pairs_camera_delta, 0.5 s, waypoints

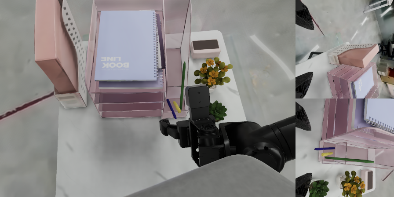R 104 56 752, -8 -20 98, 99 -13 5, 92. L -427 139 498, 21 -47 86, 97 24 -10, 92. Camera 885, 0 -41 -91

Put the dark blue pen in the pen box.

done
